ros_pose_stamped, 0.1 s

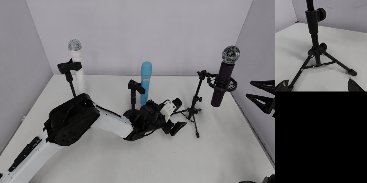R 254 -364 315, 69 71 -14, 12 8 99, 49. L 343 -172 86, 48 -84 -25, -87 -48 -8, 89. Camera -182 8 680, 76 0 -65, 0 -100 1
right_pose: {position: {x: 0.2539, y: -0.3637, z: 0.3152}, orientation: {x: 0.295, y: 0.693, z: 0.612, w: 0.240}}
right_gripper: {position: 0.0491}
left_pose: {position: {x: 0.3426, y: -0.1722, z: 0.0861}, orientation: {x: 0.669, y: -0.423, z: 0.541, w: 0.284}}
left_gripper: {position: 0.0891}

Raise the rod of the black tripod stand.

right_pose: {position: {x: 0.2551, y: -0.3650, z: 0.3151}, orientation: {x: 0.299, y: 0.694, z: 0.608, w: 0.245}}
right_gripper: {position: 0.0493}
left_pose: {position: {x: 0.3430, y: -0.1711, z: 0.1227}, orientation: {x: 0.650, y: -0.386, z: 0.568, w: 0.325}}
left_gripper: {position: 0.0896}
